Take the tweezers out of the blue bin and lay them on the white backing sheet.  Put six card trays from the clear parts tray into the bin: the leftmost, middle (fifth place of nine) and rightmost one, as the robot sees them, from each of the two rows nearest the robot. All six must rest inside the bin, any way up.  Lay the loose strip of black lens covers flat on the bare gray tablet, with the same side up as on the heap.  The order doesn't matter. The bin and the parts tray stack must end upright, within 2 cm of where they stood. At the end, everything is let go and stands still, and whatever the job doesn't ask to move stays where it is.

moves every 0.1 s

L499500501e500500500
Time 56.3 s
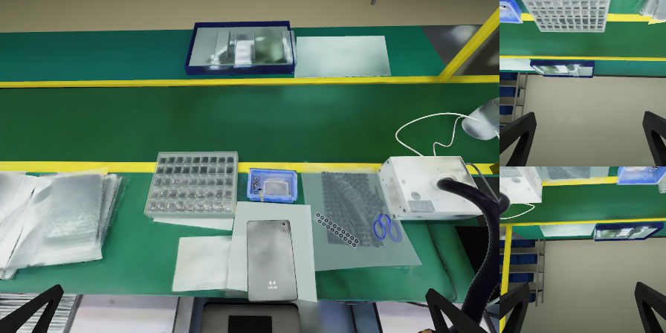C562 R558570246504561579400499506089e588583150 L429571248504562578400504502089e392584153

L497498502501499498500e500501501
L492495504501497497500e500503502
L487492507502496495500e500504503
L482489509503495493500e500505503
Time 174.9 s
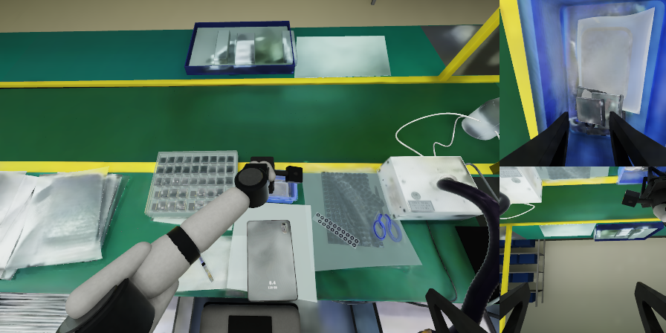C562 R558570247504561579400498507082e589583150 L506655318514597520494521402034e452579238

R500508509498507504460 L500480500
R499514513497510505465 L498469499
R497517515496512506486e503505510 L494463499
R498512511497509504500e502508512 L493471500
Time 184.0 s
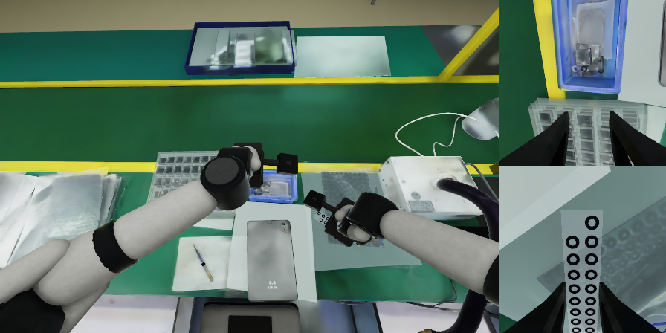C562 R556654284507599509557489582027e574547224 L497627311514597520494521403033e432567237

R498480499499486500500
R493478498499483501500
R486483495499482501500
R483489492499483501500
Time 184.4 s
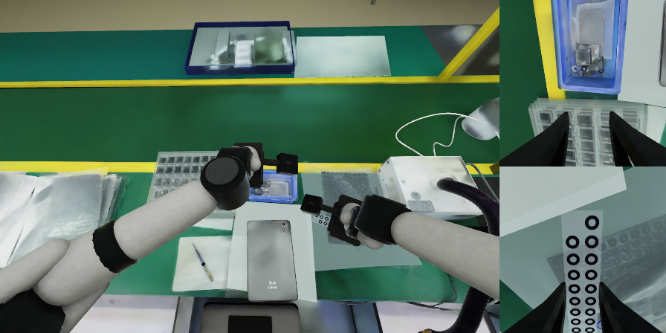C562 R552647283505599509536490593027e574539222 L497627311514597520494521403033e432567237

R479496489498482501500e504496495
R479500488498482501500e504500496
R477501488499483501500
R477501487498482501500
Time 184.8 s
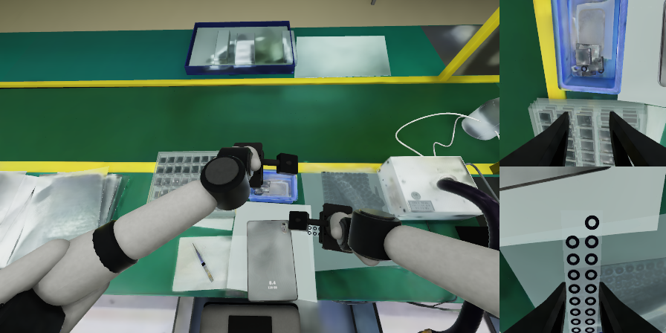C562 R544648277502600507512493599027e574537221 L497627311514597520494521403033e432567237

R477499488498481501500
R477497490499481501500e501500498
R477499489499481500500e503503498
R477500488498482501500
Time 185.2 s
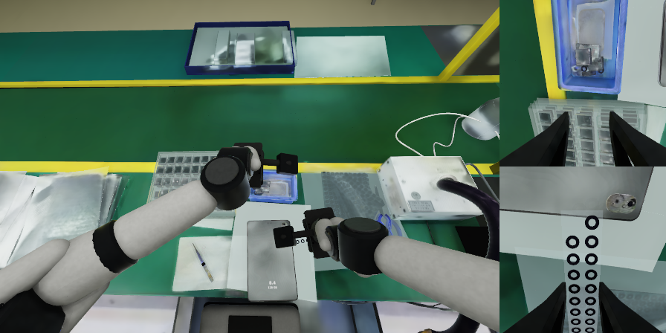C562 R535646274500600506485494599027e573536221 L497627311514597520494521403033e432567237

R479503484497483501500
R478501486498482501500
R477501487498481501500e500504501
R478500488498481500500e501506501
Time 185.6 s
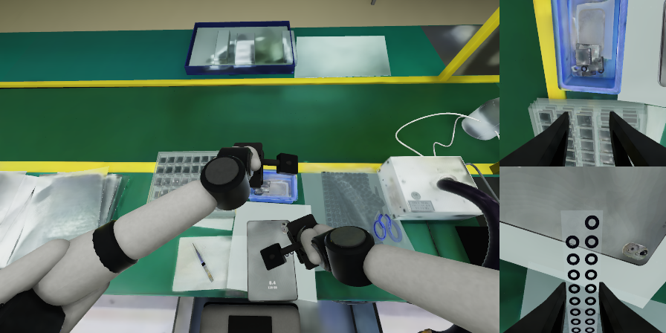C562 R526647270498600503460496591027e572536222 L497627311514597520494521403033e432567237

R478501487498482501500
R479503484497482501500
R478501486498481500500
R478501486498481500500e498507503
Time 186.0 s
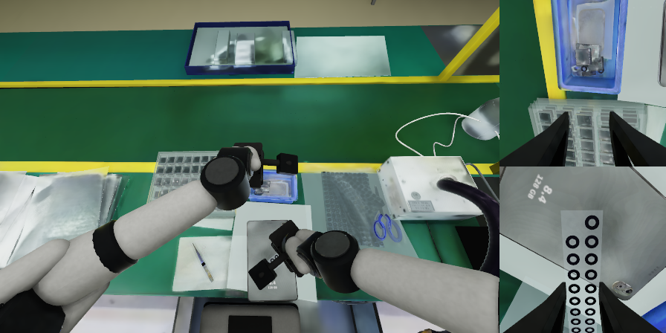C562 R518647266496600501441497581027e570536224 L497627311514597520494521403033e432567237

R479504486498481500500e500512503
R479507485497482501500
R486513490497483500500
R491515496499485500500
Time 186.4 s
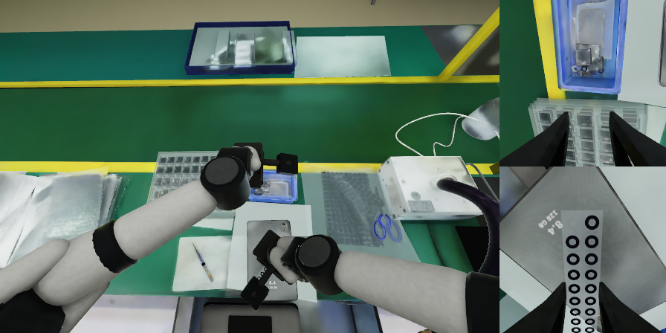C562 R510650261496600497420499560027e568540226 L497627311514597520494521403033e432567237

R496513497499491500500e501515503
R499512497498493500500e504516501
R499511499499494501500
R500509501500495500500
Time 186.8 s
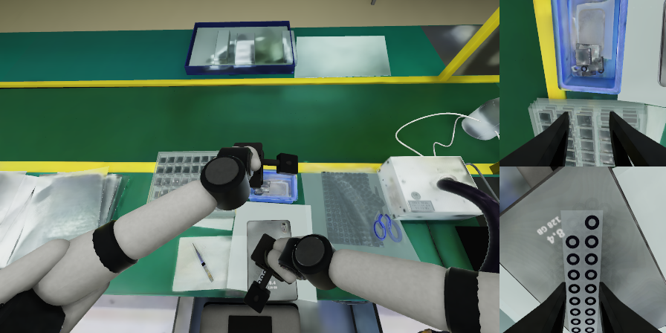C562 R509654260497600495414499551027e568545227 L497627311514597520494521403033e432567237

R499506500500496500500
R500507499
R501508499
R501509500e502510501
